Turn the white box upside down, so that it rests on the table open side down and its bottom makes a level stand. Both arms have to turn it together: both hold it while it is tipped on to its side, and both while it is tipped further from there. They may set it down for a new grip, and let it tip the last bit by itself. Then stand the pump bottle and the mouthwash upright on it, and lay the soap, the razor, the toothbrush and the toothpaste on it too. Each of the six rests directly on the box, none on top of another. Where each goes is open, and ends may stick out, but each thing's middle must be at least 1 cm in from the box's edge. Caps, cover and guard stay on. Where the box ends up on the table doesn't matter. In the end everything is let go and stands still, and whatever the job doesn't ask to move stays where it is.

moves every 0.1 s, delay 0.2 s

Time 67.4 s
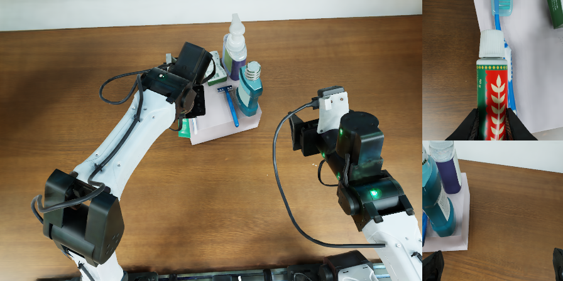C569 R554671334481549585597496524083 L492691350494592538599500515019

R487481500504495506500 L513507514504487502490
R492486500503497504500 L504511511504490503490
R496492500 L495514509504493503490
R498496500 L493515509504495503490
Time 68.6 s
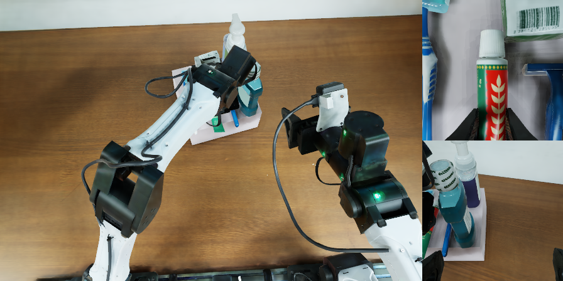C569 R549665333473543586596502529083 L503700355491591540596498528019

L489505500500499504490
L491504501500499503490
L494500503
L497499502
hold
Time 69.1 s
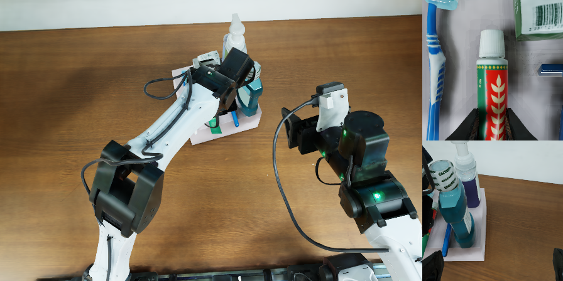C569 R549665333473543586596502529083 L500702355487591539596501530019

hold
hold
L501499500501500500514
L501497500501500500512
L500491500502500499509
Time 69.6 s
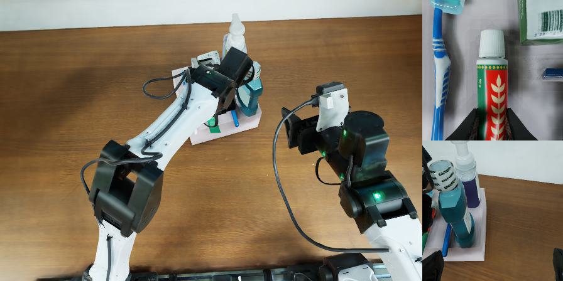C569 R549665333473543586596502529083 L500701355487591540595501530020

L501484499503500498500
L501461498507500495500
L500439498512501492500
L499422496516501490500
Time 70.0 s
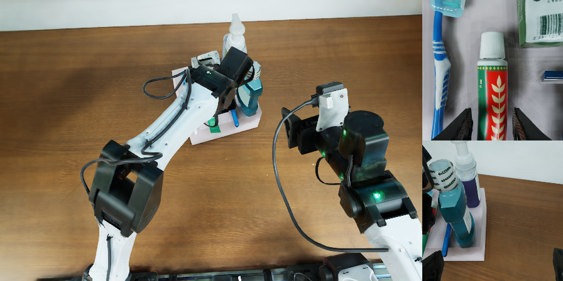C569 R549665333473543586596502529083 L500701355487591540595501530030

L498416494517500489500
L496426491514500491517
L495436488510501494517
L495458489504501497524
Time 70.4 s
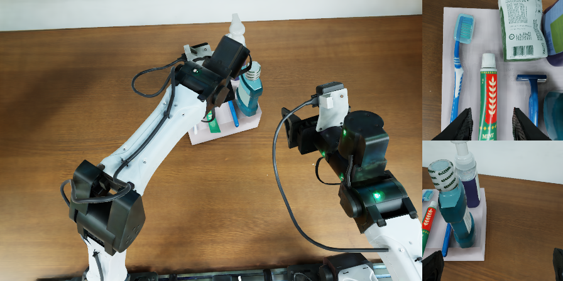C569 R549665333473543586596502529083 L499679355495584554595487529039

L498471493501501498516
L500479496501501499514
L501483497501501499507
L502486498
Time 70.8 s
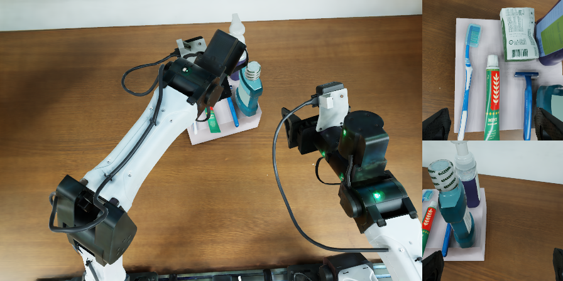C569 R549665333473543586596502529083 L498674352494584553595488529066

L503487499
L503487500
L503487500
L503490499
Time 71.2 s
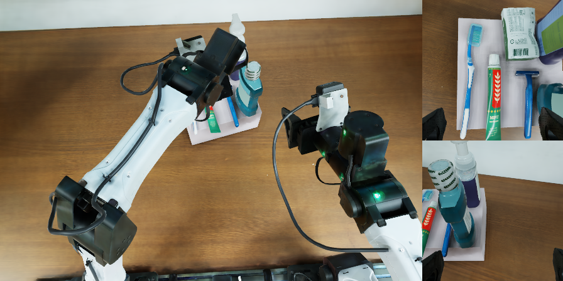C569 R549665333473543586596502529083 L497673352494584553595488529069

L502495499
L501496499
L501497499
L501497499
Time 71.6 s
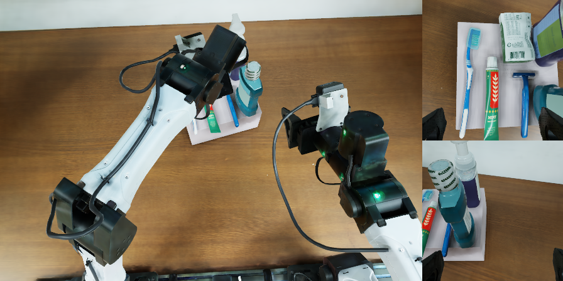C569 R549665333473543586596502529083 L498671352495584554595487529069

L501498499
L501498499
L500498499
L500498499
L500498499
L501498499
L501498499
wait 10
